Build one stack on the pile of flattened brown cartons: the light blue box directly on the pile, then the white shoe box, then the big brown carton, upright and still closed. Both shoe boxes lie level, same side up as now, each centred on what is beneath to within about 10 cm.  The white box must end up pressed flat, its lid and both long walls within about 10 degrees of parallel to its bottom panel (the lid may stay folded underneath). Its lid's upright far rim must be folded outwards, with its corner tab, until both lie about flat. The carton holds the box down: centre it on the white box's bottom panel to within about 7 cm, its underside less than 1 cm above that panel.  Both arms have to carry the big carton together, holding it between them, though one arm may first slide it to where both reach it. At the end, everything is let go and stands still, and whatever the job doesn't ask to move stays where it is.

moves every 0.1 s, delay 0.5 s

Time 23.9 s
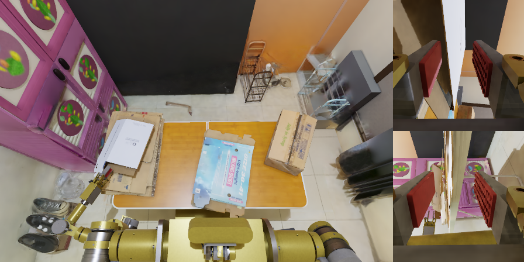C566 R565832256441510580507599492039e666768200 L369798329540515590508401513031e406788230

L500503500
L500503500
hold
hold
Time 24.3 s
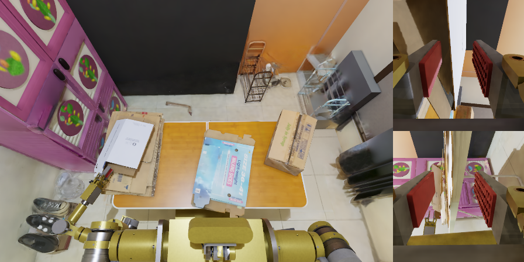C566 R565832256441510580507599492039e666768200 L369799329540515590507401513031e406788230

hold
hold
R497500505 L503501506
R493500510501500501500 L505502511
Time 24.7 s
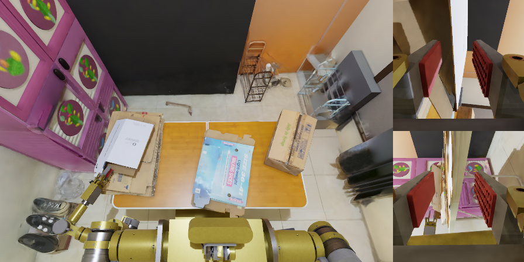C566 R565832256441510580507599492039e666768200 L369800329540516590507401514031e407789230

R492500511 L506502513
R492500511501501501500 L505502513
R492500511502500501500 L505502513
R493500509 L505501510
R494500510501500501500 L505502510
R493500511 L505502512
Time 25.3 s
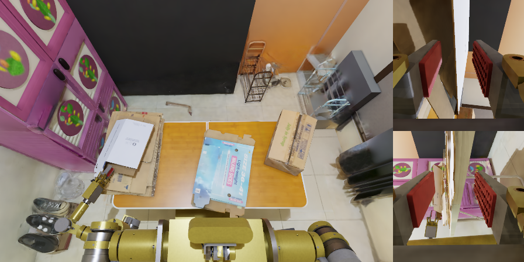C566 R563832259441509580506600493039e665769201 L371801331540516590507401514031e408789231

R492500511502500501500 L506502513
R492500511 L506502513
R491501511501500501500 L506502514
R494500509 L504501511
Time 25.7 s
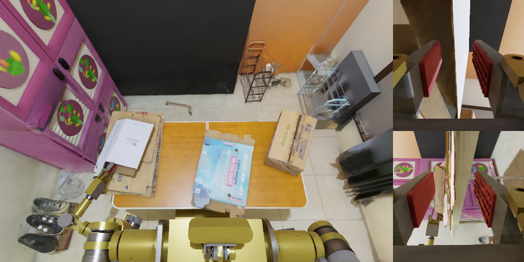C566 R560832263441507581505600495039e663772202 L373802336540516590507401514031e409789234

R497500504501500501461 L502501505500500499469
R499500501501500500461 L501500501500500499469
R500500500500500500471 L500500500500500500480
R500500500500500500491 L500500500500500500494
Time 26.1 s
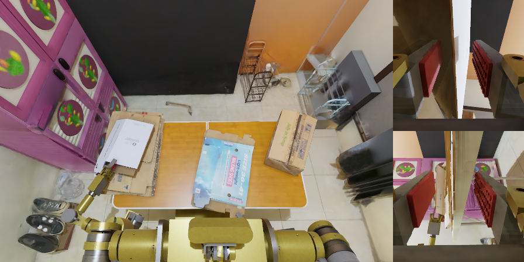C566 R557832268441505581503600497039e660774204 L375803341539516591507401514031e411789237

L500500500500500500494
L500500500500500500494
hold
hold
